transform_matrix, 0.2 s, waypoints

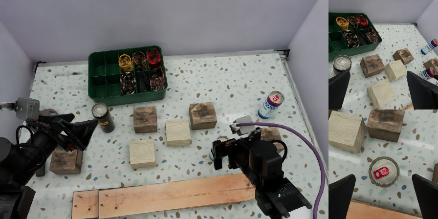R 313 -186 155, 81 31 -50, 35 -94 -1, 85. L 314 218 316, 90 -42 -11, -34 -85 39, 85. Camera 49 -7 872, 47 2 -88, 2 -100 -1
right matrix: 0.466 0.354 0.811 0.313 0.168 -0.935 0.312 -0.186 0.869 -0.009 -0.495 0.155; gripper: 0.085
left matrix: 0.262 -0.344 0.902 0.314 0.316 -0.852 -0.417 0.218 0.912 0.395 -0.115 0.316; gripper: 0.085

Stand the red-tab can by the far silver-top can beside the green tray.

right matrix: 0.466 0.353 0.812 0.329 0.164 -0.936 0.313 -0.180 0.870 -0.013 -0.493 0.112
